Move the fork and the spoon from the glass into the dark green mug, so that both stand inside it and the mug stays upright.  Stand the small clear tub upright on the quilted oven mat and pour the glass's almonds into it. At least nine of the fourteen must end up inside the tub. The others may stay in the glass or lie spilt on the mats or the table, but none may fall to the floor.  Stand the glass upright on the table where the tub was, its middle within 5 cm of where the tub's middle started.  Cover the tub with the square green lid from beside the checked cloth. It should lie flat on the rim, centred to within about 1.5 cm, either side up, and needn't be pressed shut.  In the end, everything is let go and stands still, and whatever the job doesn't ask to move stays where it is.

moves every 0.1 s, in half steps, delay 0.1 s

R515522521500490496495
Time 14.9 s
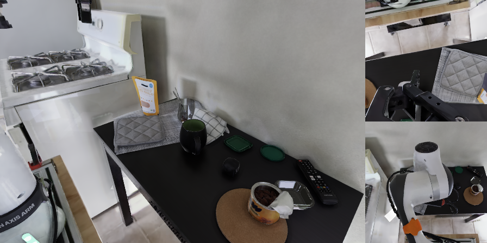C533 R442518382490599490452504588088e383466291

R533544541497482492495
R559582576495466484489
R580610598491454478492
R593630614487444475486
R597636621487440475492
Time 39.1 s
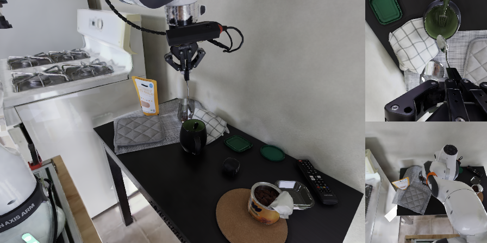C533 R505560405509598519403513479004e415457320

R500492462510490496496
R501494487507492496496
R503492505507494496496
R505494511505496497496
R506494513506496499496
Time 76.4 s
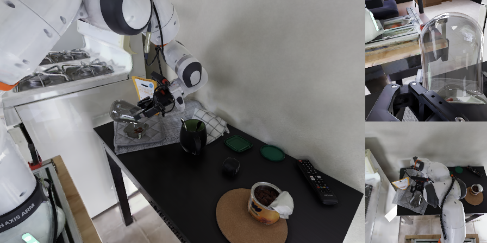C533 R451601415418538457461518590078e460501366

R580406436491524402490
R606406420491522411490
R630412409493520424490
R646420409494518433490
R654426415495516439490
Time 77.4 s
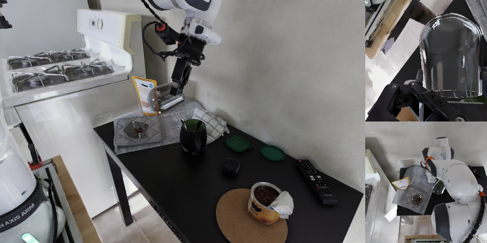C533 R502567386475590463520542589078e437464335

R680472425493514436490
R682484426493514436490
R684502425491514437490
R684516428491512437490
R683534430491512437490
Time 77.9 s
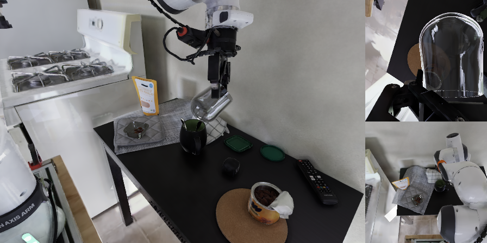C533 R531563370503592460544535583078e437463331

R685548434491512437490
R684564436490512438490
R687572440489510441490
R686578443489510441490
R688578446490510443490
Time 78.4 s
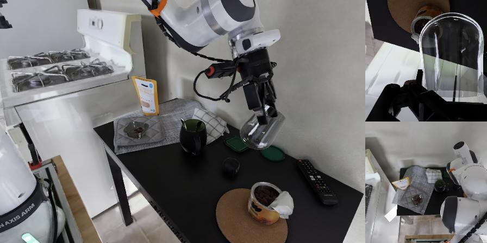C533 R564574351534581452565516574078e446468334

R676586456489508448490
R664596468489506453490
R627608491491500468490
R593616510493496478490
R567600524494492487490
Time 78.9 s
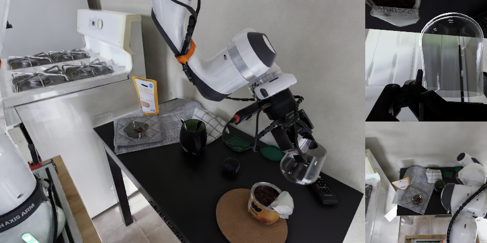C533 R584591339548569445574502567078e459479343

R551580529495490492490
R544546529496490493490
R540522527497490495490
R539508525497490495490
R536504524498490497490
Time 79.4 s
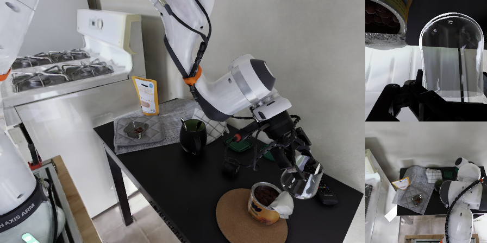C533 R586601340549567444574501567078e465486347

R534504524498490497490
R531508523496490498490
R526510519497490499490
R518510514497494499490
R511508510
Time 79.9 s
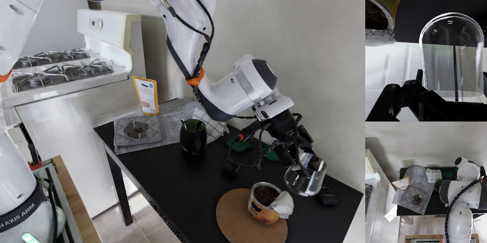C533 R590601342553565446572501570078e466488348

R505504504
hold
R497496499
R496496498
R494496499
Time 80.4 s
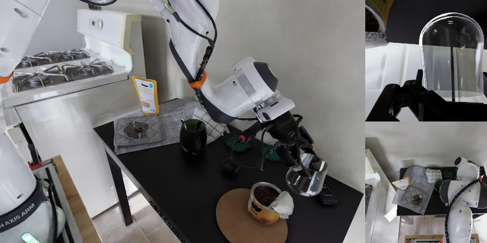C533 R591601343553565446571501570078e467489349

R494496499
R494496499
R494496499
R494496499
R494496499
R494496499
R493496497
R493498497
R493500497
R493500497
R494500499
hold
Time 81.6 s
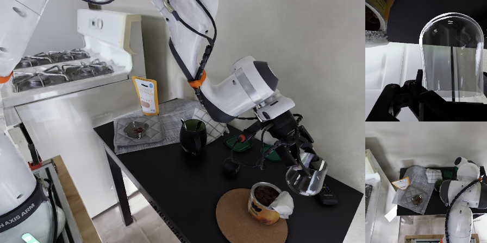C533 R590601343553566446571501570078e467489348

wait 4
R500512500
R500522500
R500532500
R503538501
R508542502
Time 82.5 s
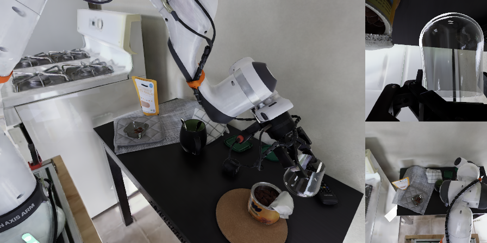C533 R589602343552566446571502570078e466489348

R511544503
R514536503
R518528505504500495490
R519520507504498495490
R521514508506498494490
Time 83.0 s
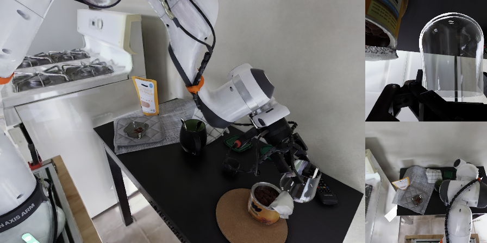C533 R587607342551566445571504570078e467490349

R516514507505500492514
R509516504503500493510
R508514502502500496510
R507514503502500496505
R507514503
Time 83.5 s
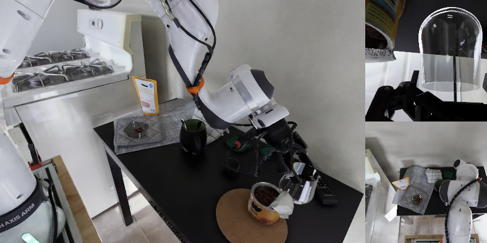C533 R588607342552566445571502570088e468490349

R507514503
R507514503
R507514503
R507514503
R506510501
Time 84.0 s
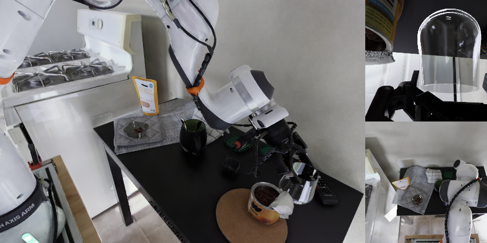C533 R588608343552566446571501570088e468491349

R506506501
R507500503
R505496504
R502496503
hold
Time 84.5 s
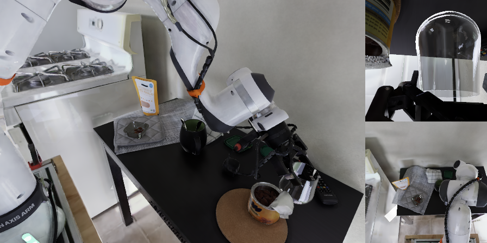C533 R589609343553566446571500570088e468492350

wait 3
R486484497
R476468496
R459442509
R442418520502500503500
R423430543512504511493
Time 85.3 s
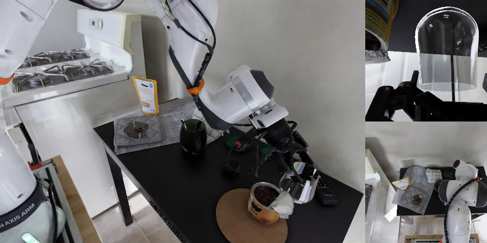C533 R589606344554565446571500571088e467490350

R411450561520506521493
R393488593534510535485
R382514616544514543490
R379528635551514551482
R381532641553514551489
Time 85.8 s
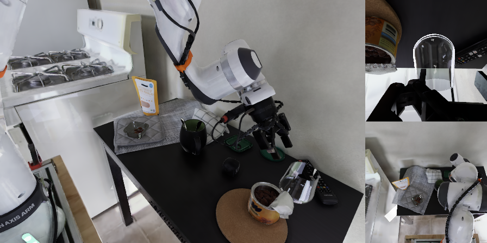C533 R576601362542580457575496566070e461482347

R386530642555512553481
R393528642555512550489
R404526633551512548483
R412526623548510543492
R434540594536506534492
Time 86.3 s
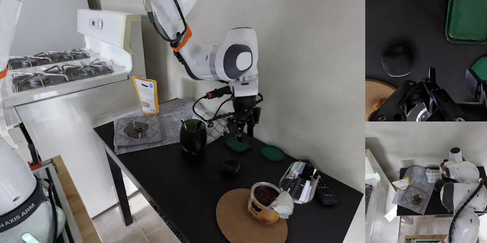C533 R554609391511599488583498556041e463482344

R453554567526504526500
R472560539516502518500
R486560523512500511500
R495540515509498506500
R499520513508498505500
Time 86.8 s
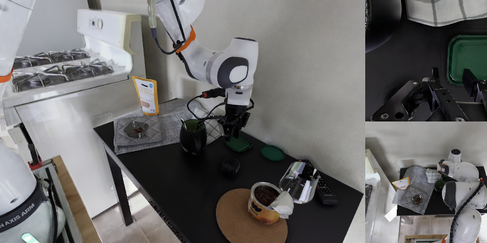C533 R549618398502600497584501554039e466486344

R499504513508498505500
R499496513508498505500
R497494511508498505500
R496496509508498505500
R497496507505498504500
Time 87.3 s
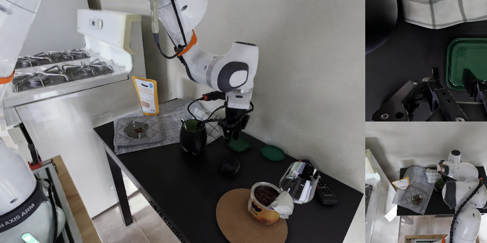C533 R549620400501600499584500554039e467487345

R497498502
hold
R496500500
hold
hold
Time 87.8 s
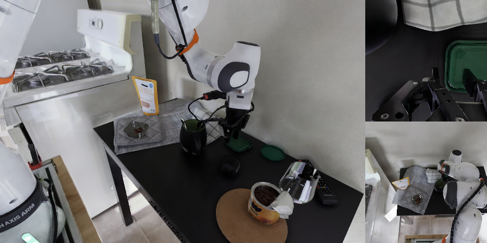C533 R549619400500600500584500555039e468487344

hold
hold
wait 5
R504516500500496500500
R510532501500492500500
R510542501500492500500
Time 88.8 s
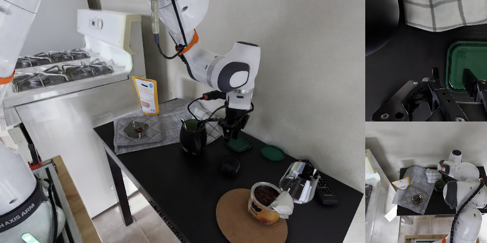C533 R548620400499600500583501556039e468488344

R513546501499494498500
R514542503
R517536504
R517524504
R517514504501498494500
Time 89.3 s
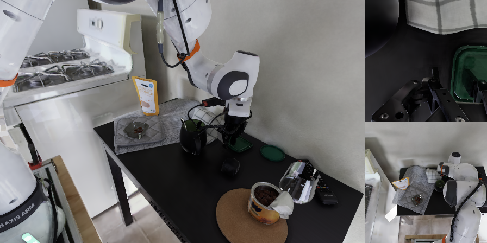C533 R547627400497600499582503557039e470491346

R517508504501498494500
R517504504501498494500
R515504502501498494500
R515504502
R512504500
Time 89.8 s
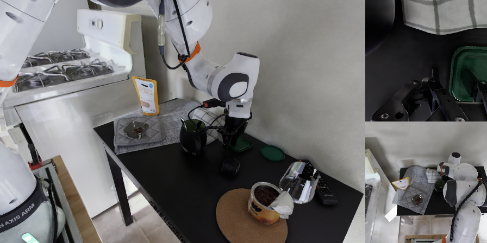C533 R549628400498600500582502557039e471492346

R509504499
R504502500
hold
hold
hold
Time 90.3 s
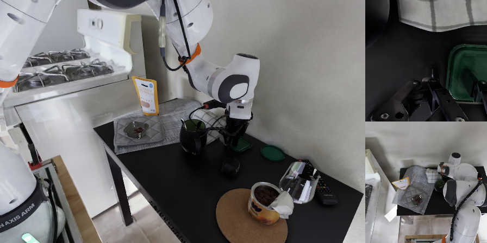C533 R550628400499600500582501558039e471492346

hold
R500500500500500500460
R500500500500500500460
R500498500500500500463
R497500499498500501473
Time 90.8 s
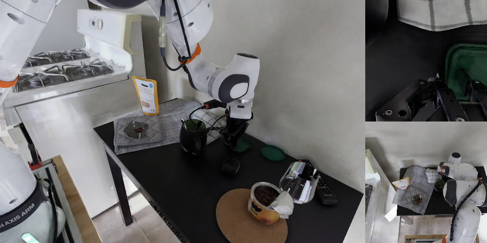C533 R550628400500600500581500558021e471492346

R496500498498500501483
R496500498498500501487
R496470498498500501487
R496442498498500501487
R493402497
R491368496
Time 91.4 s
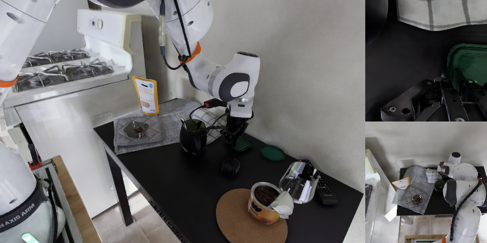C533 R551625401500600500581500558012e469490345

R461344498501494502490
R431334499501488502490
R388338499499480503490
R354342497500474504490
R333350496500470504490
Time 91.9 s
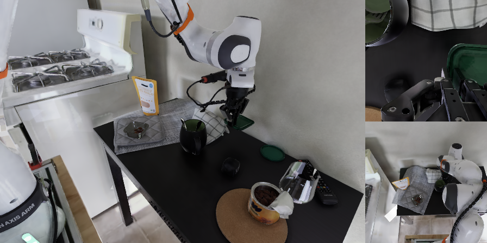C533 R544598403501600499577500564012e457477340

R324354490502468503490
R311372488502466503490
R303390487502464503490
R293436486502460503490
R287476487502458503490
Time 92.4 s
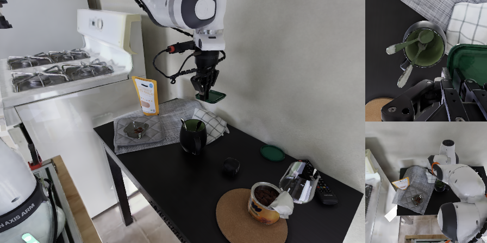C533 R517577406500600499562501578012e438464332

R295530485502460503490
R307570486503462501490
R330596488504466500490
R344608489504468500490
R369598490506472501490
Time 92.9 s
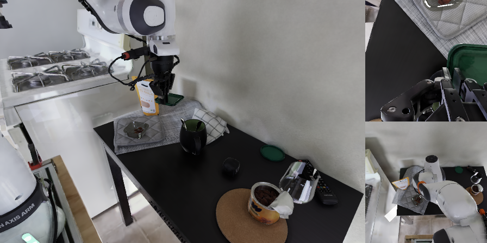C533 R479588407499600497539503592012e422459326

R387584493507476500490
R418562497507482500490
R438546499506486501490
R465526501506492501490
R484512501
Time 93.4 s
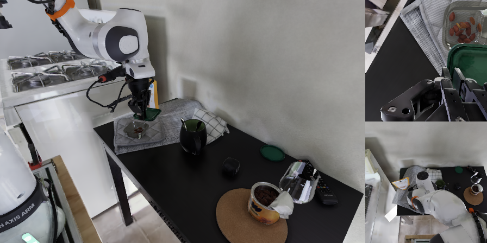C533 R463600406500600498527502596012e421459328

R494504501
hold
hold
hold
hold
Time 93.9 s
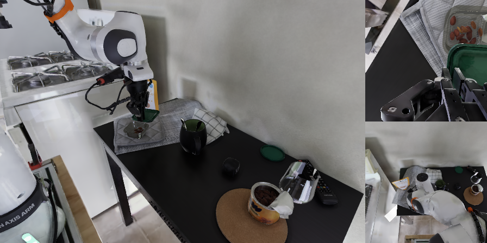C533 R463601406500600499526501597012e421459328

hold
hold
R501496497
R501496497
R503494498
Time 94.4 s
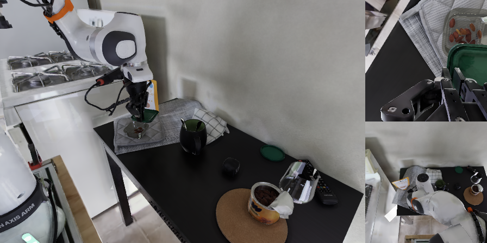C533 R462601407499600500526500597012e421459328

R503496498
R501496497
hold
hold
hold
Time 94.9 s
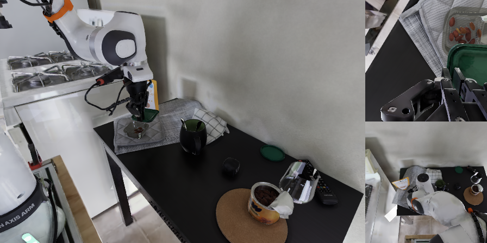C533 R462601406500600500526500596012e420459328

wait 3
R483514506
R464528511
R446542515498498501490
R434554523
R441560523
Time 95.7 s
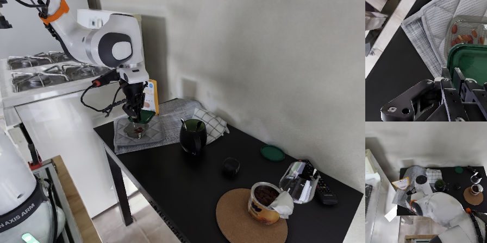C533 R458603407499600500525500597012e420459329

R454564521
R473558517
R487552513
R494544513
R499540513
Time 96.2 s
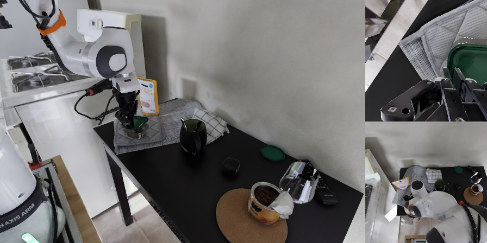C533 R451611408499600499524501597013e424461334

R500530512
R502522511
R503516512
R503512512
R503510512
